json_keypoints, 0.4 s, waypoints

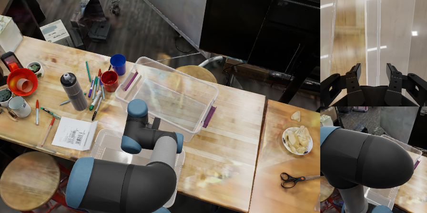R 351 174 42, -1 0 -100, -100 1 1, 48. Camera -116 -39 1270, 46 12 -88, 26 -97 0
{"arm": {"points": [352.5, 173.9, 162.3, 385.3, 173.6, 42.0, 317.1, 174.0, 42.7]}}

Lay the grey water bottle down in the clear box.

{"arm": {"points": [340.9, 176.2, 312.8, 374.7, 175.8, 192.7, 306.4, 175.7, 192.9]}}
